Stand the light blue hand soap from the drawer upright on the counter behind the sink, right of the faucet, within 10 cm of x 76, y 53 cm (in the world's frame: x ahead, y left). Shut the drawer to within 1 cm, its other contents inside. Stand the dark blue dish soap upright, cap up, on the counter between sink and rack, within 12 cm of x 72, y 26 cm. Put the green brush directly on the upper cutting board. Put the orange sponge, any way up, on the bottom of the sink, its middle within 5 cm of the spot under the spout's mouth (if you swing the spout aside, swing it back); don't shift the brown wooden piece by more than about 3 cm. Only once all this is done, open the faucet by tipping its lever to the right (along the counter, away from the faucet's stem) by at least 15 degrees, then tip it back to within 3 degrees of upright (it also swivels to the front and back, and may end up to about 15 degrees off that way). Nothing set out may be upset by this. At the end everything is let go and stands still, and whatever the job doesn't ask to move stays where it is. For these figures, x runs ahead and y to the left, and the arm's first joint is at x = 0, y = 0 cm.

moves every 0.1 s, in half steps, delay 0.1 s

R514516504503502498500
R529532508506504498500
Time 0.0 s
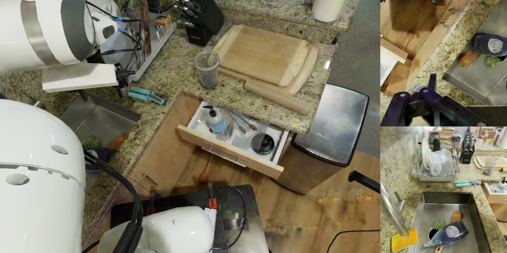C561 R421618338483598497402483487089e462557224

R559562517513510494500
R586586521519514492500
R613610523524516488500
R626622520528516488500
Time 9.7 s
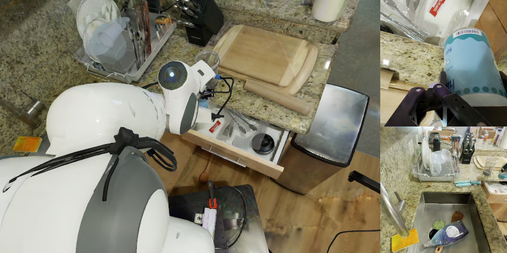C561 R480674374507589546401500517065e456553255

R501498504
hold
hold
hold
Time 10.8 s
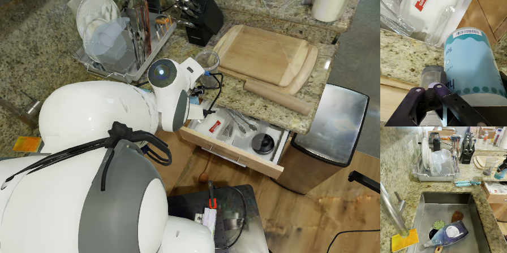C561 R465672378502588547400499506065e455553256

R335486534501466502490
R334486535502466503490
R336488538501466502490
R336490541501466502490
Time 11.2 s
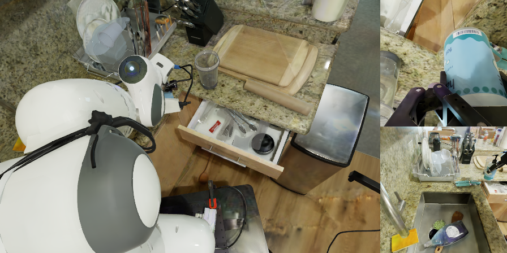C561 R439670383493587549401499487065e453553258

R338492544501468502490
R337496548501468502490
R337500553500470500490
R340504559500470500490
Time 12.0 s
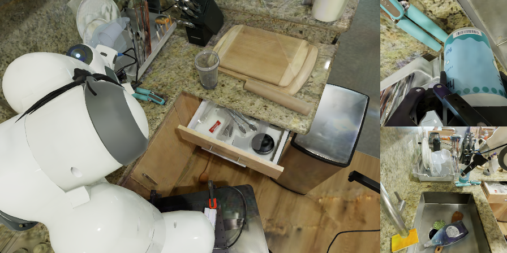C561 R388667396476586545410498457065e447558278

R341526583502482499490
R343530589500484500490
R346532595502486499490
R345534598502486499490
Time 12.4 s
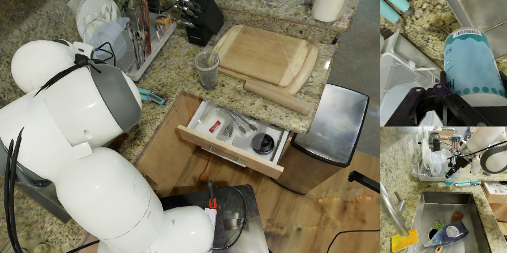C561 R364670405471586543414497449065e440566292

R345536601502488496490
R342538600503488498490
R343538602503490498490
R346538602505490496490
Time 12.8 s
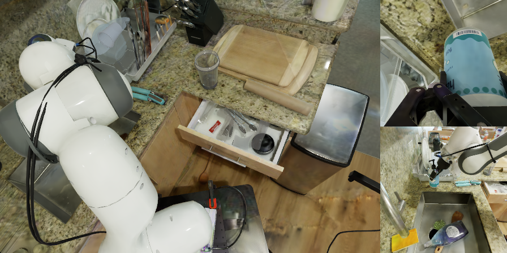C561 R341673416468586540418496443065e430580305

R370544593505492496490
R392548586506492498490
R425556573508494497490
R447558562508494497490
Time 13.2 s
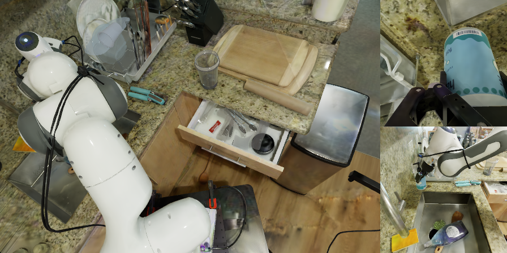C561 R323679425466586538420495441065e420597313

R466562553506496495490
R475562543508496494490
R480556536508496494490
R484552531508496494490
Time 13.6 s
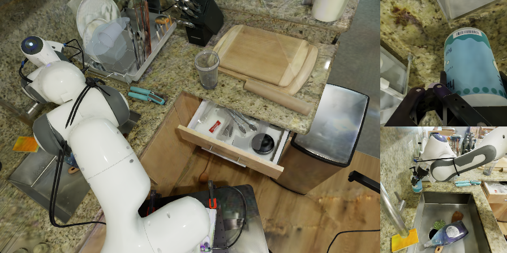C561 R319687430465586539420494440065e416609317

R487536523508496494490
R494520518508496494490
R497510512505496493490
R501512507505496493490
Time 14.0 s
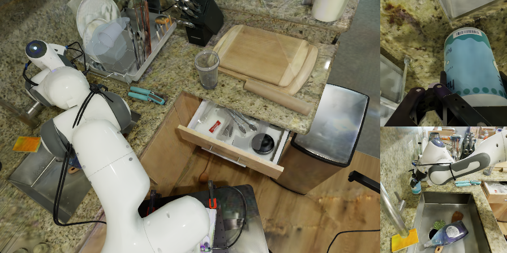C561 R318691432465585539420495440065e414615318

R501510507505496493490
R501510504505496493490
R500510503505498493490
R501510502
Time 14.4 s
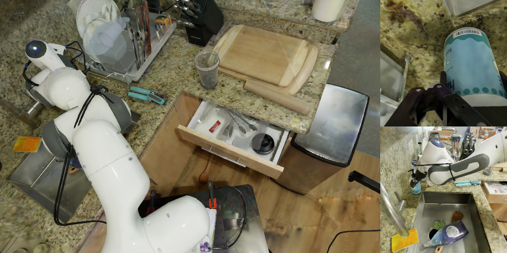C561 R317691433466585540421497439065e414616318

R503510500
R503510500
R504508499
R504508499
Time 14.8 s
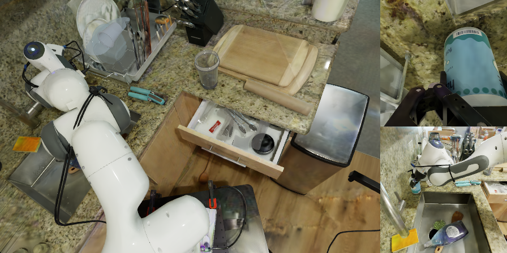C561 R317691433467585541421499438065e413617317

R504508499
R504508499497502500524
R504508499497502500524
R504508499497502500524
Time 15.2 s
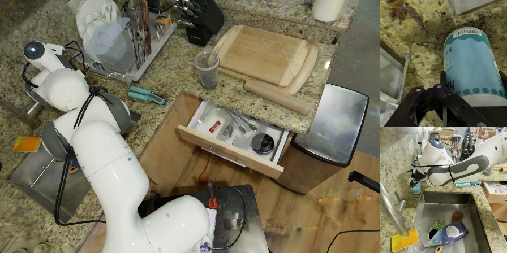C561 R318692433467585541421499439072e413617318

R500502500498502501516
R496488501500500503507
R496482501
R496484501
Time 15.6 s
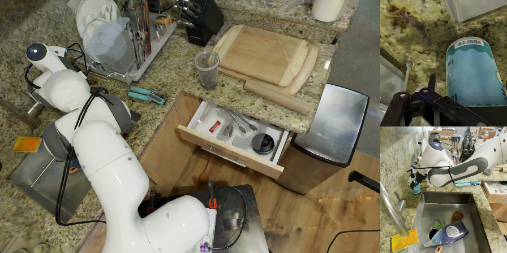C561 R318693433468586541421499439089e413618318

R496490498
R498494497
R499496496
R502498496
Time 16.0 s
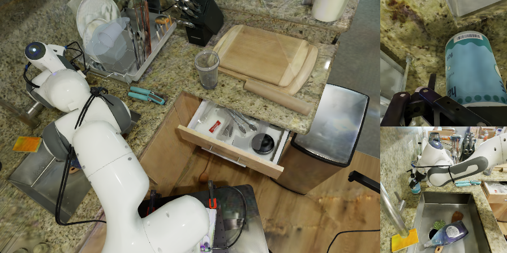C561 R317692434467585541421498439089e413618318

R503498498
R516492482
R527484466
R547468437
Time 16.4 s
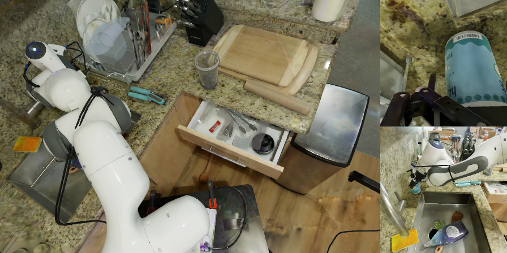C561 R318692433467585540421498439089e414614317

R567454411
R577454382493506495500
R584460359485512491500
R572480337472520484500
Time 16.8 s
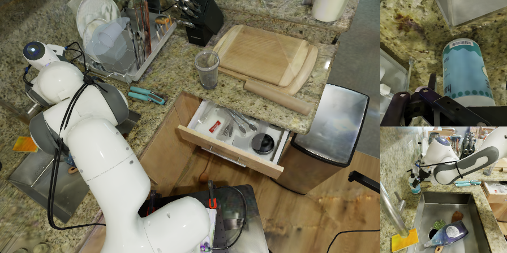C561 R323686423467586539420497440089e418600313

R560494332463528479500
R550512325453536473500
R537520325448540473500
R531546337449542474500
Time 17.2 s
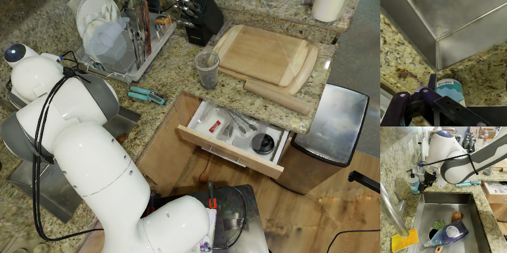C561 R329686398483596522412495452089e419587305

R528568349450542476500
R528606381455538479500
R523636407459534481500
R517646438466530486500
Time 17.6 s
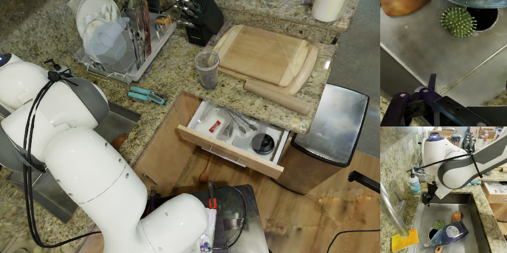C561 R333698376498600499405498470089e416587303

R510646458473526488500
R500614477479520493500
R491584489486516496500
R487544500492512499500
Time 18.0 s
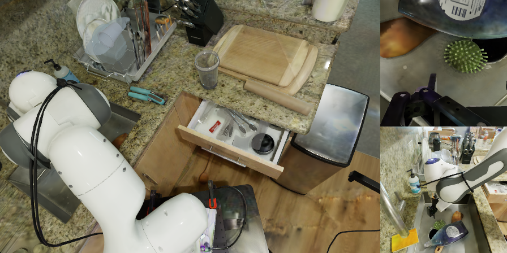C561 R336717369504599487402501478089e413594307

R485518504496508501500
R486504508498508501500
R488500507498506501500
R489502506498506501500
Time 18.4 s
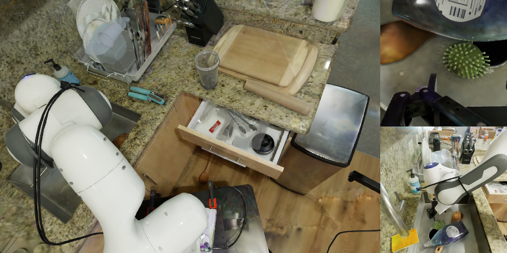C561 R335719369504599486402501480089e412597308

R491506505
R492506503
R494508502
R497506502
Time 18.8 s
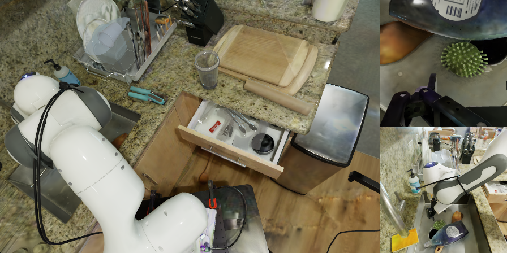C561 R334719369503599485402500482089e411598308

hold
hold
hold
hold
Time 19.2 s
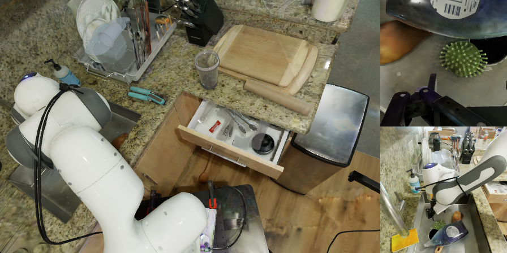C561 R334720370503599485402500482089e410599308

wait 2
R501522494
R499546493
R500582490503498500500
R496610488
R494612492
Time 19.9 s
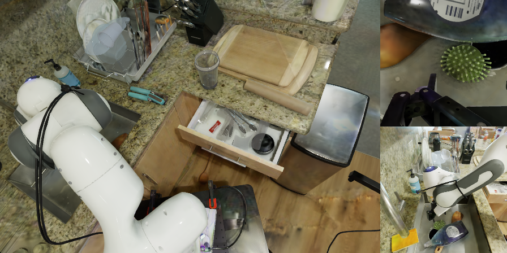C561 R335728368504599484402501482089e409603309

R493604495
R493582501507498502500
R492566506507500502500
R492540509507500502500
